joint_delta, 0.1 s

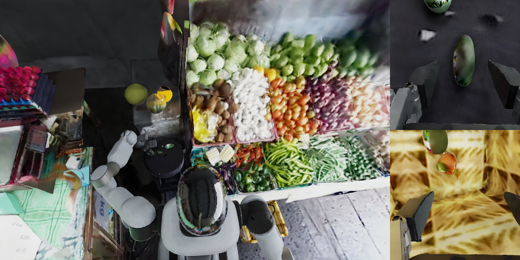R joints -96 66 33 66 13 -28 -1, 22 -502 227, 5 -25 -97, -1 -97 25, 78. L joints 9 -48 43 -51 -15 -3 62, 542 271 488, 5 -47 -88, -100 -9 0, 57. Camera -94 26 1868, 50 -3 -86, -6 -100 1

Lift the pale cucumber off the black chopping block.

R500500500500500500500501 L507489503513503494491479
